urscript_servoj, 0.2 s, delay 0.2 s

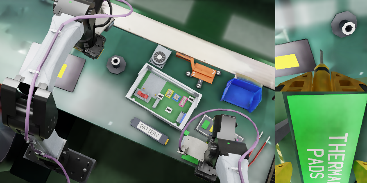R joints 14 79 36 -48 0 -76, 178 -188 23, -3 0 -100, 100 0 -3, 72. L joints 5 102 87 -76 0 13, 323 256 145, 0 -1 -100, -14 -99 0, 19. Camera 57 -7 1064, 22 9 -97, 39 -92 0
servoj([0.2357, 1.3806, 0.6226, -0.8389, -0.0001, -1.3345]) # right
rq_move(58) # right
servoj([0.0812, 1.7723, 1.5170, -1.3183, 0.0059, 0.2263]) # left
rq_move(204) # left

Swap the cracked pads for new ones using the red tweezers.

servoj([0.0350, 1.1869, 0.6617, -0.9013, -0.0747, -1.2139]) # right
rq_move(60) # right
rq_move(241) # left
